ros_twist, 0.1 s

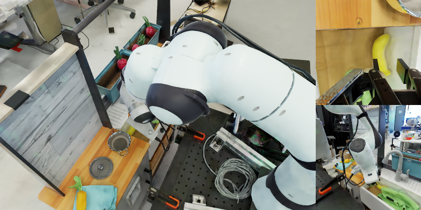R 583 -131 -7, 45 6 -89, 89 3 45, 30. Camera 223 340 915, 28 -54 -79, -89 -46 0

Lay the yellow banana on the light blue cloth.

twist: {linear: {x: 0.016, y: 0.005, z: -0.066}, angular: {x: 0.00, y: 0.00, z: 0.00}}
gripper: {position: 0.030}
